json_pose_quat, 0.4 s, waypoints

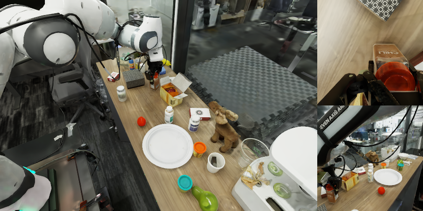R 663 328 65, 0 0 -100, 87 50 0, 44. Camera 342 -364 644, 31 62 -72, 89 -45 0
{"arm": {"position": [0.663, 0.328, 0.065], "rotation": [0.001, 0.501, 0.866, 0.001], "gripper": 0.044}}

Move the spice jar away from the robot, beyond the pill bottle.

{"arm": {"position": [0.661, 0.327, 0.066], "rotation": [0.000, 0.500, 0.866, -0.001], "gripper": 0.012}}
